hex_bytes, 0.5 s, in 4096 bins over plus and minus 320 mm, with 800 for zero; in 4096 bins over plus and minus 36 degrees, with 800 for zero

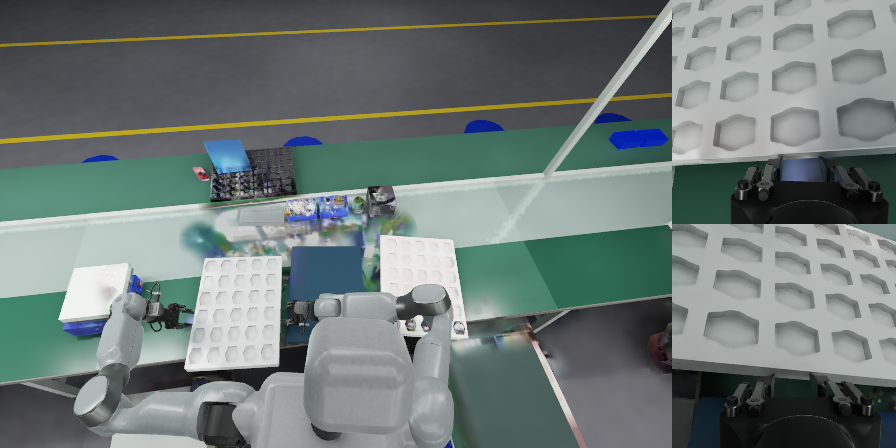R -178 1382 506, -60 78 18, -5 -26 96, 42. L -529 1380 485, 44 88 20, 5 20 -98, 42. Camera 1450, 2 82 57, 100 -3 0

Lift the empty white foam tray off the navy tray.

7B279190F7EB7F48218A672684B8BD7E57F581D89E
